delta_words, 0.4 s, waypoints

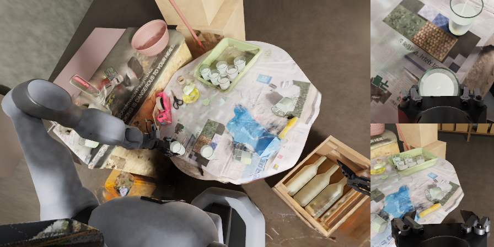R 265 561 103, -15 58 80, 98 0 18, 90. L -365 819 263, 36 93 5, 13 0 -99, 68. Camera 868, -33 84 42, 93 37 0

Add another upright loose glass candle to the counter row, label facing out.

L up 14 near 1 close 21
